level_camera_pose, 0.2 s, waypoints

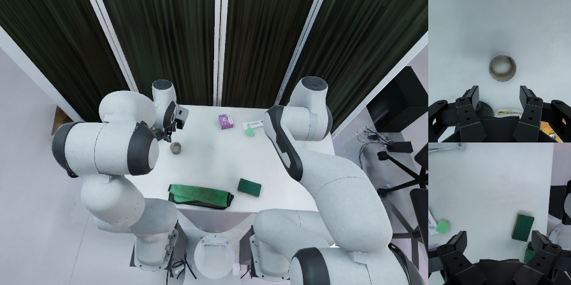R 287 829 458, 1 100 -2, -7 -2 -100, 85. L -189 1007 592, -3 100 -7, -24 -7 -97, 55. Camera 1141, 1 88 48, 100 -2 0
R572707365501600498493498400085 L453752398497600493476493403055

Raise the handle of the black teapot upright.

L447749409495598483473483405036
